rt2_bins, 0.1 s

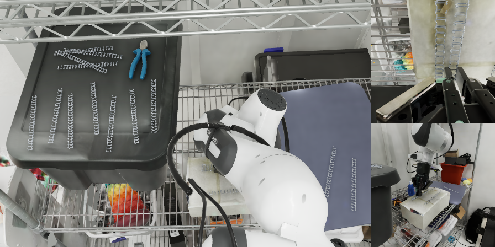R 650 -21 129, -2 32 -95, -100 -5 0, 12. Camera 149 -4 1150, 54 7 -84, 4 -100 -6

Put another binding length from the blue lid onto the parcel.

0 128 128 128 128 128 128 246
